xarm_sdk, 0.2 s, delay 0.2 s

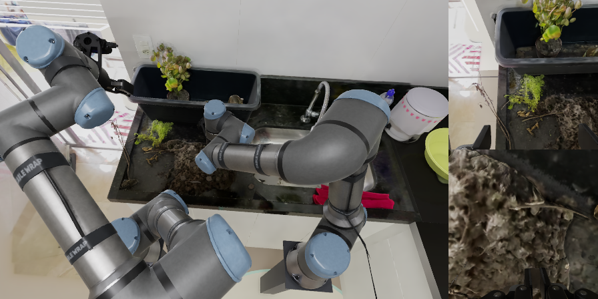R 417 61 36, 0 0 -100, 50 -87 0, 12. L 372 359 443, 50 2 -86, -2 -100 -3, 88. Camera -159 -3 993, 54 3 -84, 7 -100 1
right.set_servo_cartesian([417.4, 60.9, 36.1, 179.9, 0.3, 30.1])
right.set_gripper_position(119)
left.set_servo_cartesian([372.0, 358.6, 442.8, -178.0, -30.2, -2.0])
left.set_gripper_position(849)

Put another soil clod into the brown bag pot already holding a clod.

right.set_servo_cartesian([418.1, 62.3, 40.6, 180.1, 0.0, 30.0])
right.set_gripper_position(103)
left.set_gripper_position(850)
